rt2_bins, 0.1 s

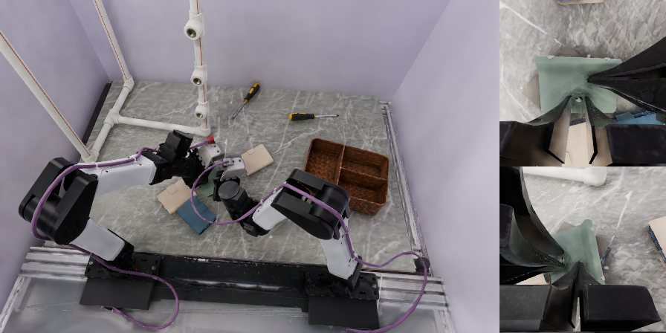R 283 79 57, 84 48 -26, 42 -87 -26, 0. L 285 117 57, 39 -53 -75, -82 -57 -3, 20. Camera -180 -46 910, 52 2 -85, 7 -100 2

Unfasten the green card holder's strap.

0 128 128 128 128 128 128 255 127 130 129 121 125 128 255
